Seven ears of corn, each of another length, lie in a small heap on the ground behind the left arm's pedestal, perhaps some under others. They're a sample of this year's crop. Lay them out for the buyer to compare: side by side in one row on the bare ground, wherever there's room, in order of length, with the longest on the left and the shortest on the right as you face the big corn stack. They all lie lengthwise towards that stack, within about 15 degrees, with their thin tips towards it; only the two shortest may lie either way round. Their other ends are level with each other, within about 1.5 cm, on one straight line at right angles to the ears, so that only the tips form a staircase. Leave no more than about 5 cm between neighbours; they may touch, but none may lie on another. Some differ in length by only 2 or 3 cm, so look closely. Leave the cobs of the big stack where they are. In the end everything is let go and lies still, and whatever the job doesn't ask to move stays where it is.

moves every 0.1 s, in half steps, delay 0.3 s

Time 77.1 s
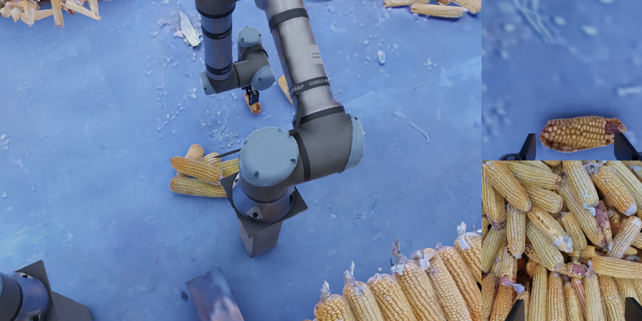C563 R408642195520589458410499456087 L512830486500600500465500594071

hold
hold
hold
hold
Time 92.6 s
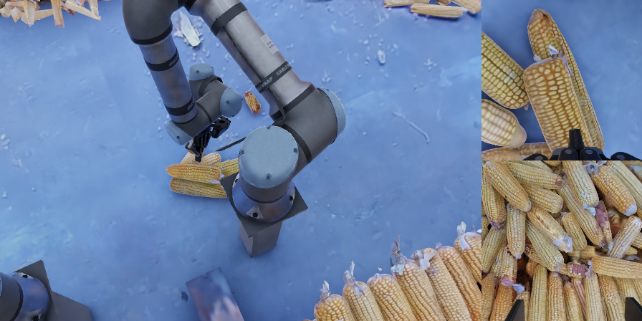C563 R408642195520589458410499456087 L469819414491587452455454424012

L496518500495484511533
L497518501495484511533
L497516501496486509526
L497514501496486509512
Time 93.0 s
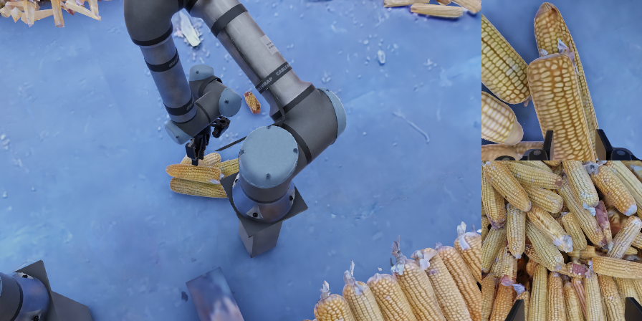C563 R408642195520589458410499456087 L469821414490586450462450422044

L497512501496488507500
L497512501496490507500
L497510501496490507500
L500508500497492505500
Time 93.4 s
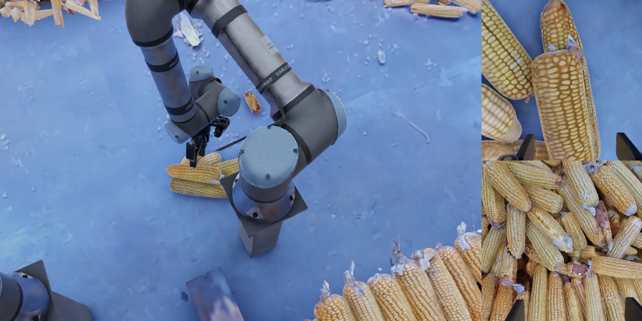C563 R408642195520589458410499456087 L468823414490585448469447421074

L500508500497492505500
L500508500497494505500
L500508500499494506500
L500508500499494506500
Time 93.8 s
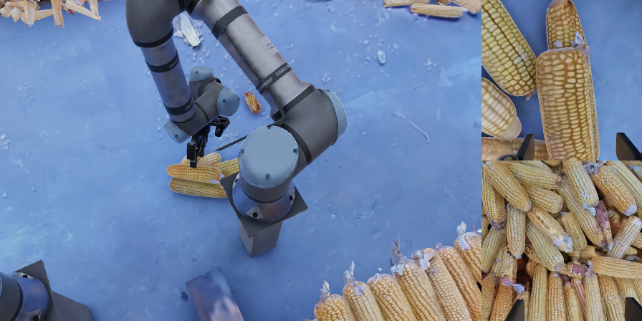C563 R408642195520589458410499456087 L468824414490584446474446420074

L500508500499494506500
L497508501497494505500
L497508501497494505500
L497508501497494505500
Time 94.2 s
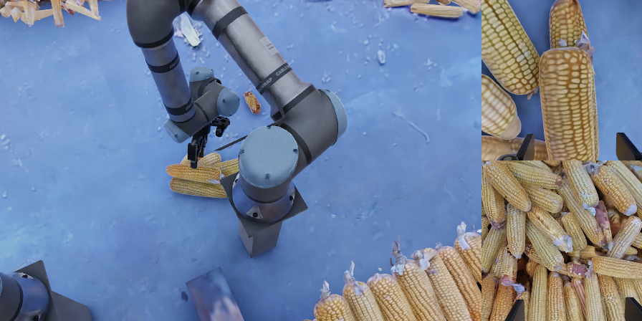C563 R408642195520589458410499456087 L468825414490583446478445420074

L500508500497494505500
L500506500498494504500
hold
hold
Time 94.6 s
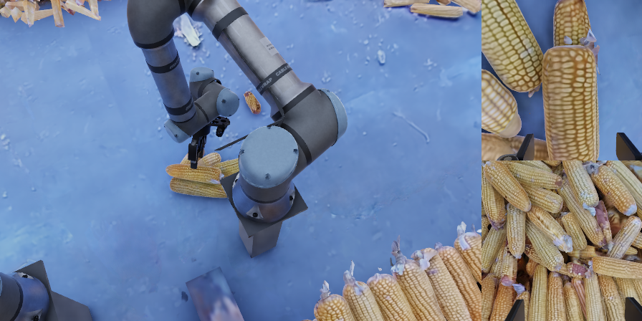C563 R408642195520589458410499456087 L467826415489583445482444419074

hold
hold
hold
L501502498
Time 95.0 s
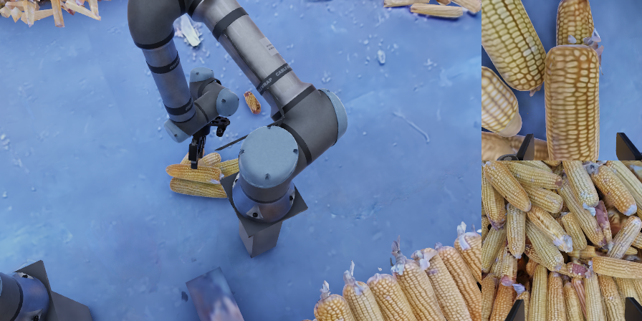C563 R408642195520589458410499456087 L467827415490582444484443419074

hold
L502504496
L500504496
L500506496
L500506496
L501506494
L501506494
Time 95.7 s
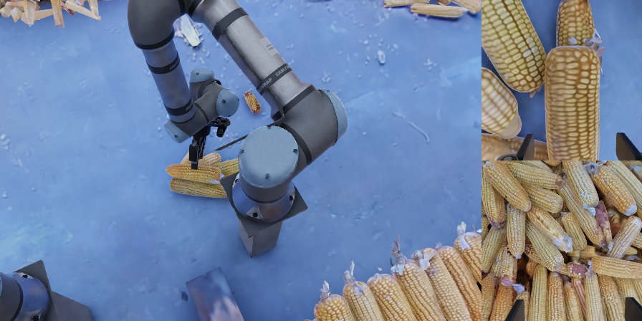C563 R408642195520589458410499456087 L468827414490582444484443419074

L501506494
L500506496
L500506496
L498506495
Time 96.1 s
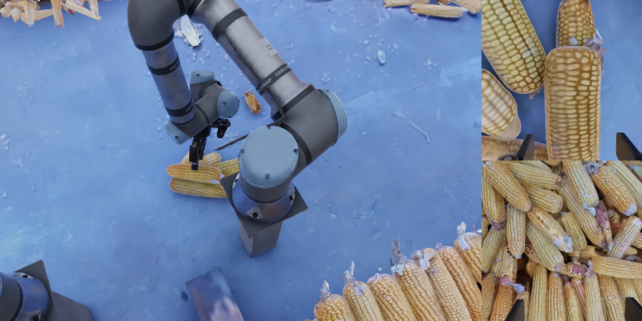C563 R408642195520589458410499456087 L468828414490582444484443419074

L498506495
L498506495500498500500
L498506495
L498506495
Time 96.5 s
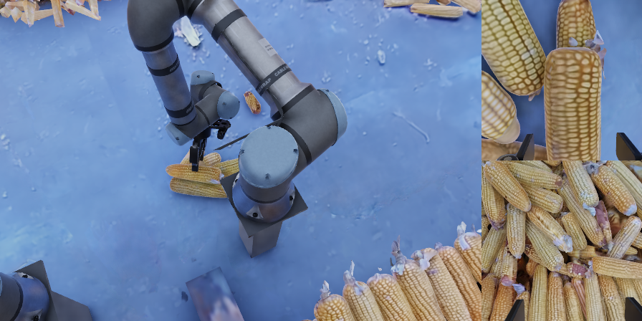C563 R408642195520589458410499456087 L468829413490582444484443420074

L498506495
L498506495
L498506495
L500504496
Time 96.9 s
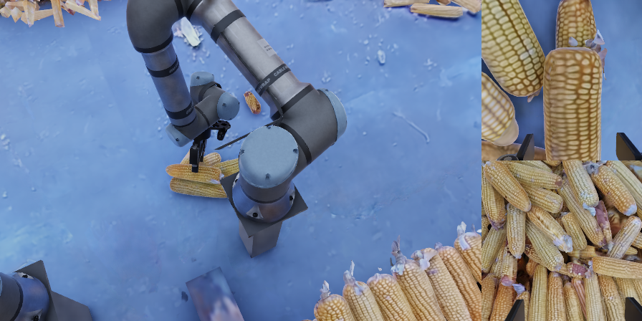C563 R408642195520589458410499456087 L468829412490582444484443419074

L500504496
L500506496
L498506495
L498506495
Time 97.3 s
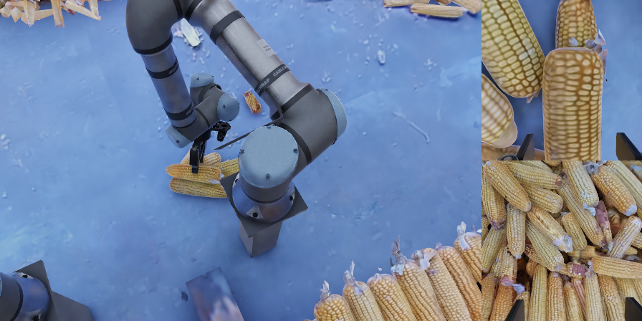C563 R408642195520589458410499456087 L468830412490582444485443419074

L498506495
L497506496
L497506496
L497506496
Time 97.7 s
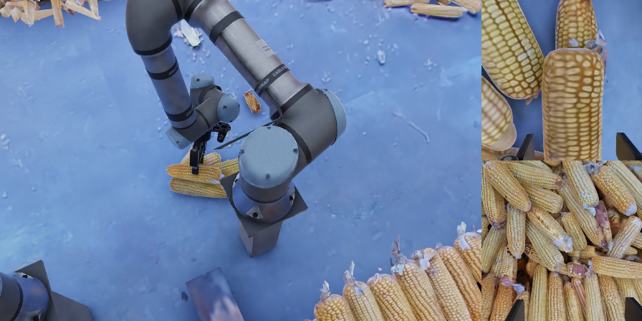C563 R408642195520589458410499456087 L468831411490582444485443419074

L498506495
L497506496
L498506495
L497506496
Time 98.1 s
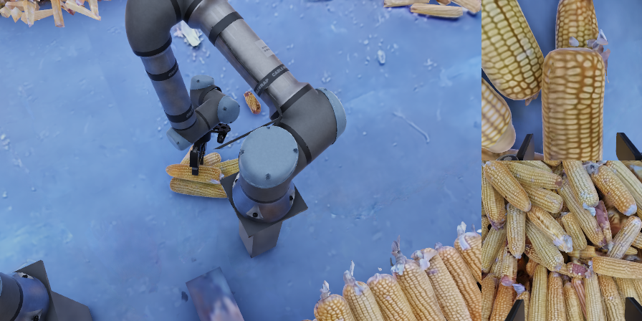C563 R408642195520589458410499456087 L468832411490582444485443419074

L497506496
L497506496
L498506495
L498506495
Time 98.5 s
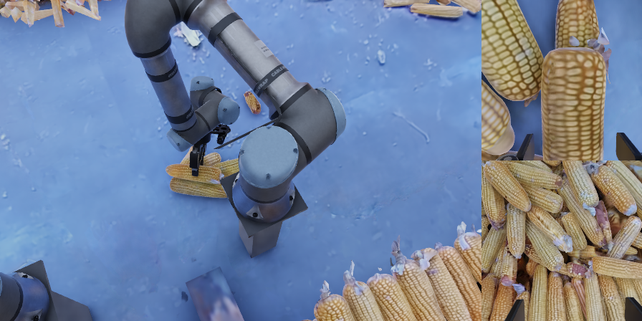C563 R408642195520589458410499456087 L468832410490582444485443419074

L498506495
L498506495
L498506495
L497506496
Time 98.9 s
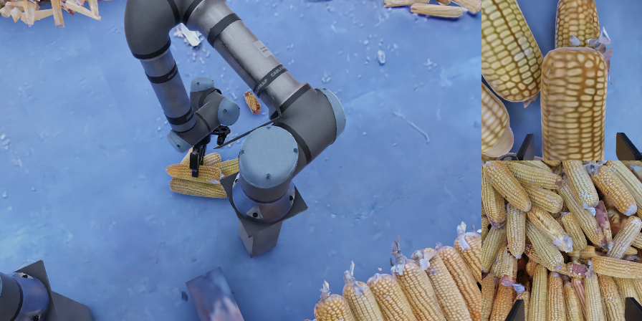C563 R408642195520589458410499456087 L468833410490582444485443419074

L497506496
L497506496
L497506496
L497506496
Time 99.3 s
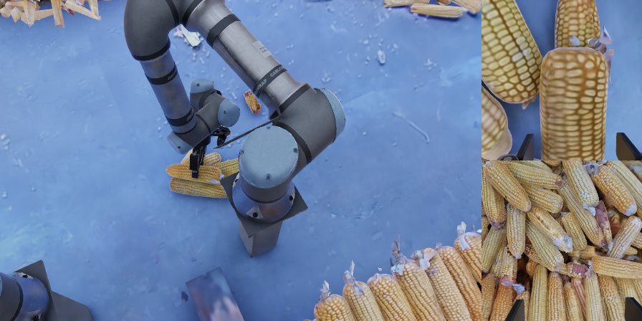C563 R408642195520589458410499456087 L468834409490582444485443419074

L498506495
L498506495
L498506495
L498506495
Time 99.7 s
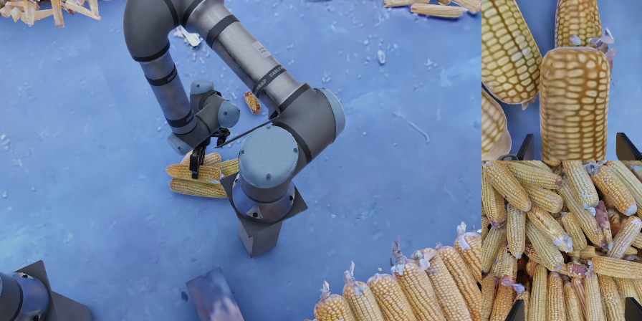C563 R408642195520589458410499456087 L467835409490582444485443419074

L496506494
L497506496
L497506496
L497506496
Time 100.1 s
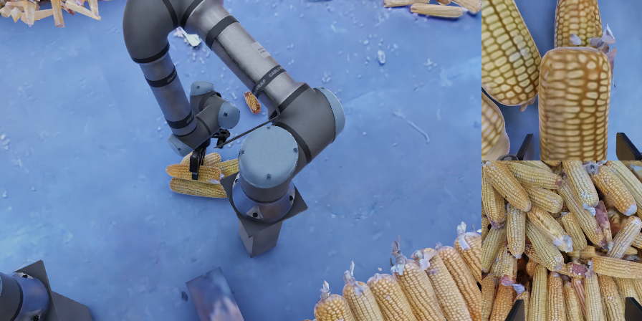C563 R408642195520589458410499456087 L467835408490582444485443419074

L497506496
L497506496
L497506496
L498506495
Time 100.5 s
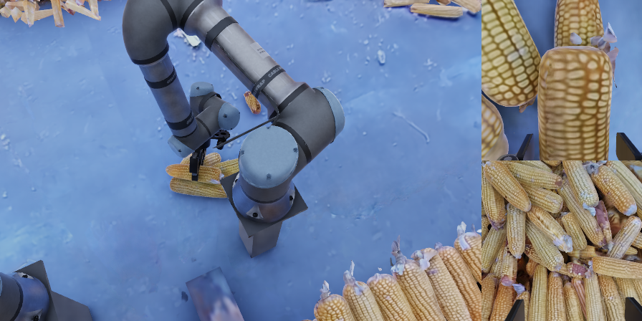C563 R408642195520589458410499456087 L467836408490582444485443419074

L498506495
L497504496
L497504496
L497506496
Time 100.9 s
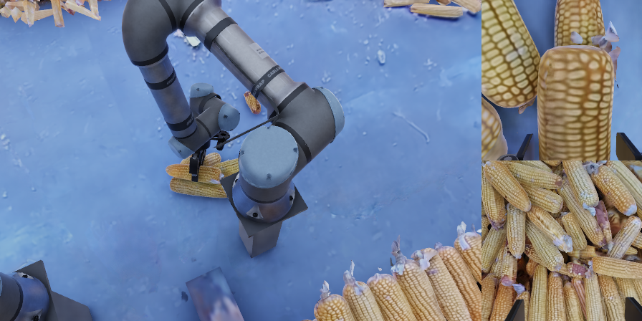C563 R408642195520589458410499456087 L467837407490582444485443419074

L497504496
L497504496
L497504496
L498502499500498500460
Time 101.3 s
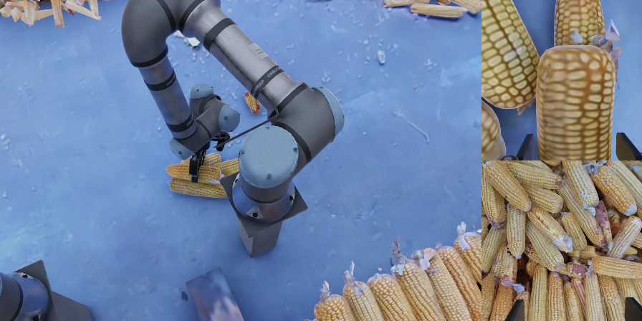C563 R408642195520589458410499456087 L467838407490582444485443419074

L498502499500498500460
L498500499500498500460
hold
L500500500500500500460
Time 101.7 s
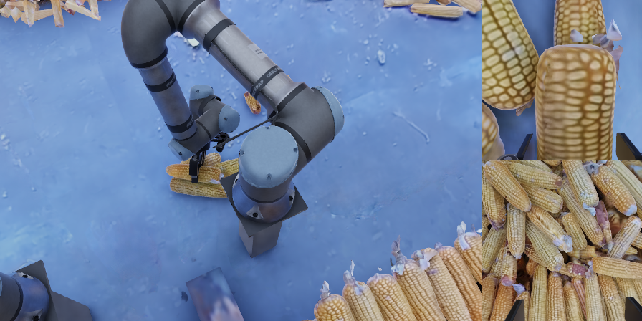C563 R408642195520589458410499456087 L467838407490582444485443419074

L500498500500500500460
L502498501500500500460
L500500500500500500460
hold
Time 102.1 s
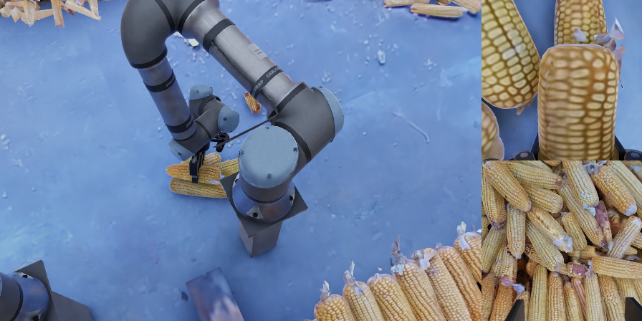C563 R408642195520589458410499456087 L467838407490582444485443419056

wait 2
L500496500
L500492500
L500486500
L500480500
L500482500
L500486500
L500490500
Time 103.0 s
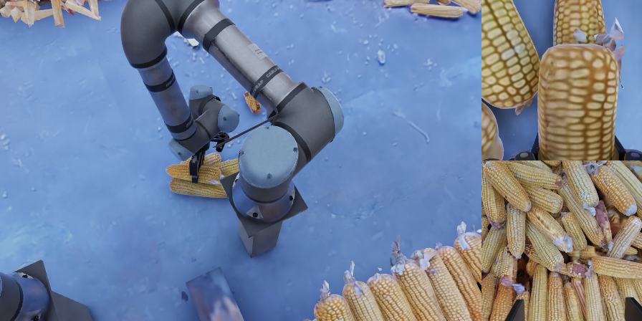C563 R408642195520589458410499456087 L467838406491582444485443419056

L500494500
L499496502
hold
hold
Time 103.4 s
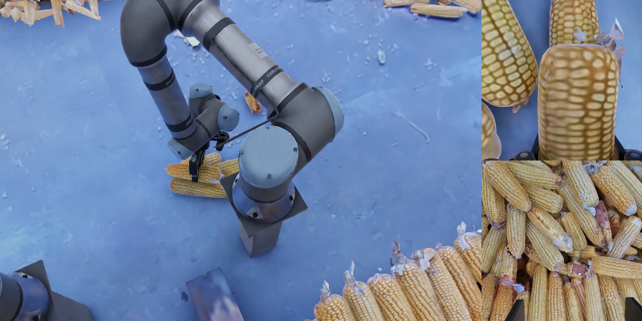C563 R408642195520589458410499456087 L467836406491582444485443419056

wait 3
L500480500
L500460500
L500432500
L500410500
L510394525498514490490
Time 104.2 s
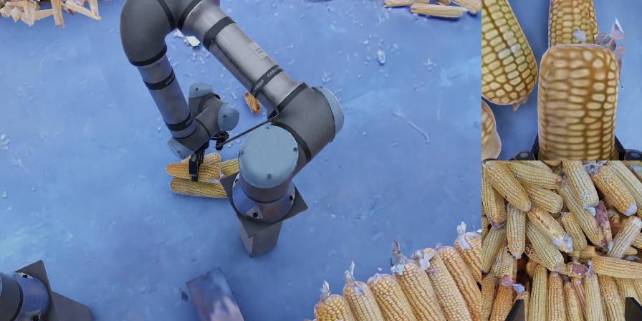C563 R408642195520589458410499456087 L467834407491582444485443419056

L520384550497526483490
L521408548494562459490
L517436537489592437490
L511464523486618420490
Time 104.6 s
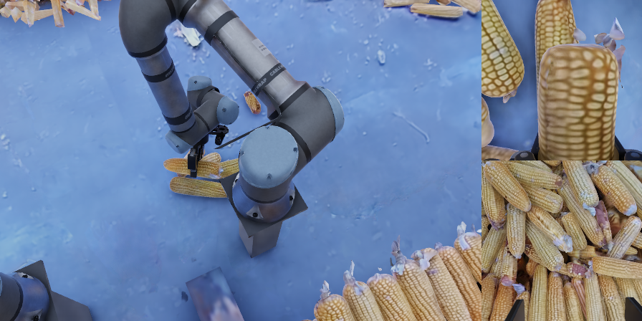C563 R408642195520589458410499456087 L467825407490582444483443420056

L505482512483636407490
L504492506483644403490
L501496503483648398490
L502498501482650397490
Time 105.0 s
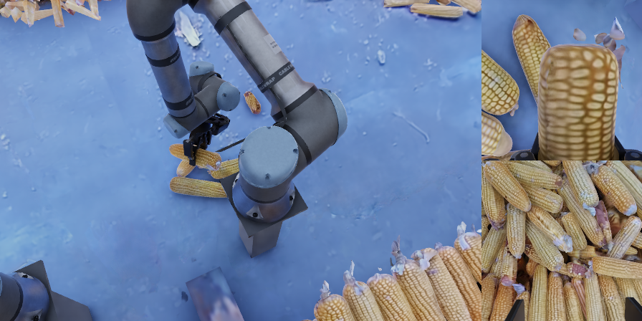C563 R408642195520589458410499456087 L469816412490582444446448434056

L500500500482654395490
L500500500487620418490
L500500500491586442490
L500500500494554463490
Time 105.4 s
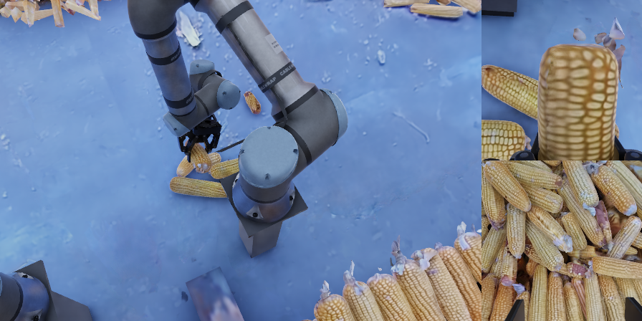C563 R408642195520589458410499456087 L469816413490582444405476482056

L500500500496528480490
L500500500498514490490
L500500500500506496490
hold
